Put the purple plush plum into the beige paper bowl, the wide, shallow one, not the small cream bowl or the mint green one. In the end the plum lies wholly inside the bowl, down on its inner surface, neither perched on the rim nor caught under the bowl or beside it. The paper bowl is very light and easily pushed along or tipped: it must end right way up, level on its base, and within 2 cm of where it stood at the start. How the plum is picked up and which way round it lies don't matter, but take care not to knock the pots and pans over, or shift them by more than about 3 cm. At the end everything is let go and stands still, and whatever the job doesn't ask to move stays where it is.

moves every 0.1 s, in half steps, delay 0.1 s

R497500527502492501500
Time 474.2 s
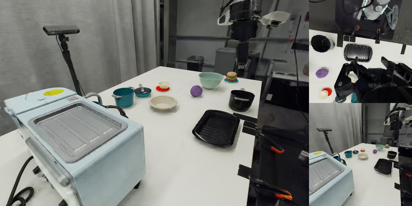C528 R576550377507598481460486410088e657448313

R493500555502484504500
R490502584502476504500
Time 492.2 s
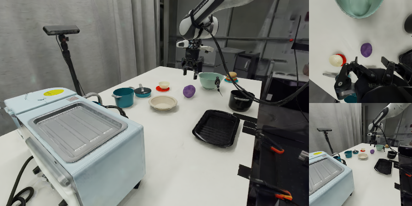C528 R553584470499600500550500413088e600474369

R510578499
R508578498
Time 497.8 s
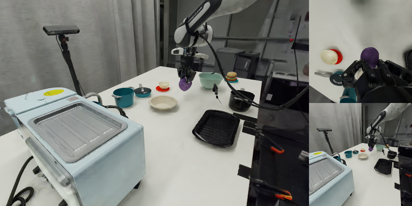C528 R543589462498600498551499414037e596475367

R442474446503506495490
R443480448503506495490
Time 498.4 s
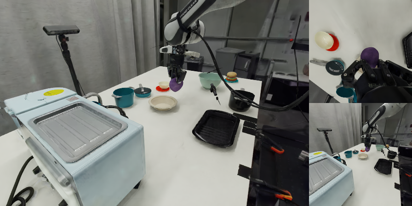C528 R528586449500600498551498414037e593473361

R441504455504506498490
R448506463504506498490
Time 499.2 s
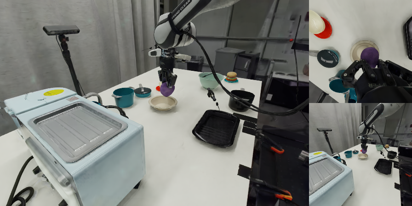C528 R518588437501600497551497414036e589473357

R475520505506506502490
R472520506506504502490
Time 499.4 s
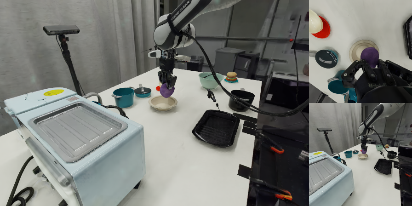C528 R517589437502600496551496414036e589473357

R470520506508504503490
R472516510508504503490
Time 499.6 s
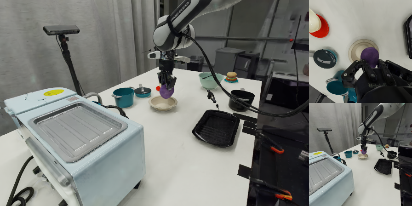C528 R517590435502600496551496414036e588474357

R474512514508504503490
R477508516508506503490
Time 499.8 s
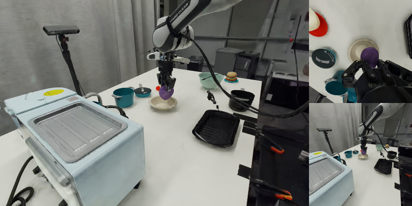C528 R516591435502600496551495414036e588474357

R478506519509506504490
R478506519509506504490
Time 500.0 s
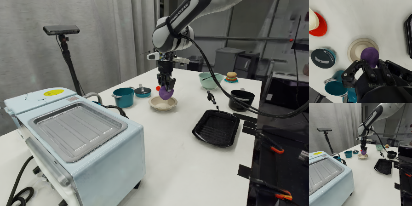C528 R516591435502600496551496414036e588474357

R478506519509504504490
R483506515506502502490
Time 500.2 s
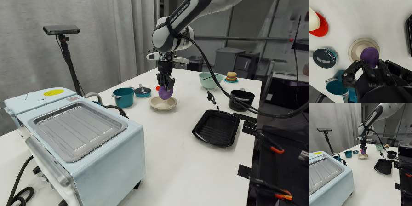C528 R515591436501600498550498413036e588474357

R488506511
R493502510
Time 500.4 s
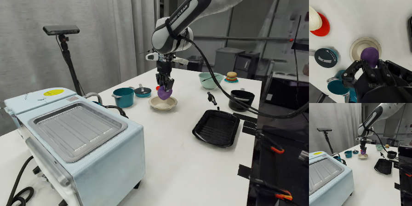C528 R514591436501600499550499413036e587475357

R497500508
R499498504
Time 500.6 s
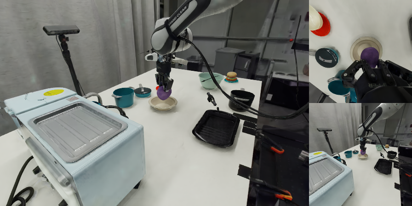C528 R513592437501600500550499413036e587475358

hold
hold
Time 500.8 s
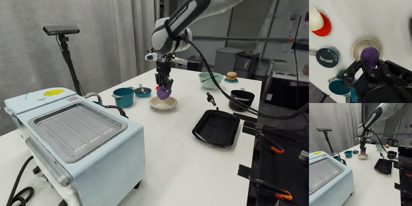C528 R513592437501600500550500413036e587475358

hold
hold
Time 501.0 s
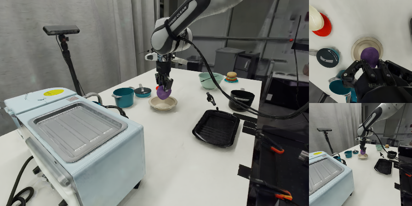C528 R513591438500600500549500413036e587476358

R501524498
R501542498
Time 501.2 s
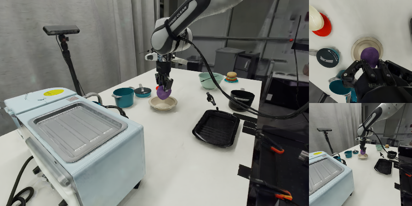C528 R513592437501600500550500413036e587476358

R501554498
R500554500
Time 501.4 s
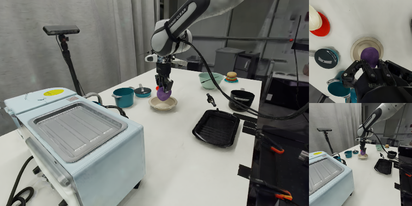C528 R514595437501600499550499413036e586477359

R499542502
R499532502
